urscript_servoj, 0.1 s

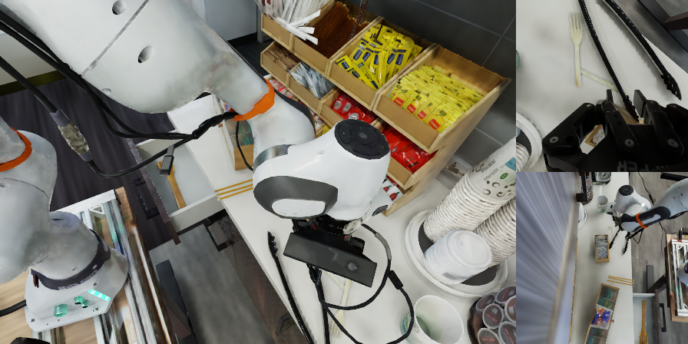R joints -14 7 -13 -135 3 144 -68, 464 -237 122, 2 -2 -100, -62 78 -3, 35. Camera 226 -392 708, 29 55 -78, 88 -47 0
servoj([-0.2479, 0.1197, -0.2209, -2.3493, 0.0441, 2.5156, -1.1795])
rq_move(155)

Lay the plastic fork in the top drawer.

servoj([-0.3460, 0.3544, -0.2252, -2.1266, 0.1434, 2.4858, -1.3059])
rq_move(156)
